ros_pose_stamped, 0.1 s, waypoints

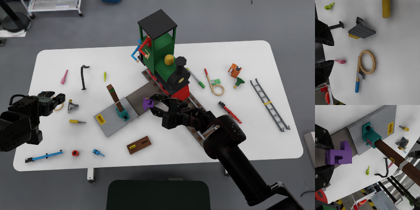R 504 24 67, 48 73 -48, 78 -11 62, 28. L 541 424 80, 70 1 -72, 12 98 13, 30. Camera 161 -12 856, 39 1 -92, 0 -100 -1
right_pose: {position: {x: 0.5044, y: 0.0237, z: 0.0672}, orientation: {x: -0.544, y: -0.666, z: -0.508, w: 0.053}}
right_gripper: {position: 0.0278}
left_pose: {position: {x: 0.5410, y: 0.4236, z: 0.0801}, orientation: {x: 0.080, y: 0.924, z: 0.037, w: 0.373}}
left_gripper: {position: 0.0304}

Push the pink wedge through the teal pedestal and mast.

right_pose: {position: {x: 0.5042, y: 0.0239, z: 0.0665}, orientation: {x: -0.545, y: -0.665, z: -0.508, w: 0.053}}
right_gripper: {position: 0.0000}
left_pose: {position: {x: 0.5623, y: 0.4344, z: 0.0758}, orientation: {x: 0.075, y: 0.924, z: 0.032, w: 0.373}}
left_gripper: {position: 0.0307}
